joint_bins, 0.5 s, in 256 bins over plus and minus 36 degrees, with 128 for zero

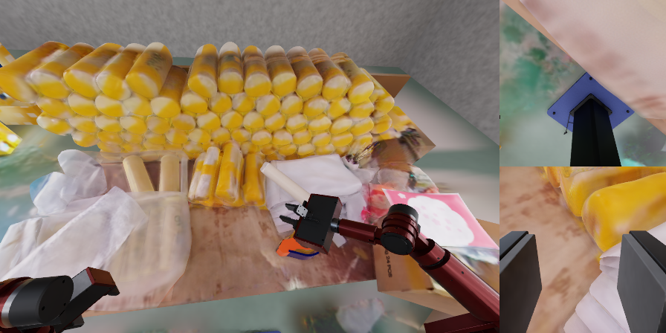R joints 161 -82 28 54 -107 47 -27, 581 -107 200, 50 62 -61, 83 -54 14, 34. L joints -117 -104 93 -111 16 139 -41, 378 432 121, 0 -1 -100, 68 -73 1, 78. Camera 361 65 740, 61 -9 -79, -6 -100 6

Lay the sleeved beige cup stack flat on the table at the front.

129 128 150 129 110 151 140 255 128 128 128 128 128 128 128 254
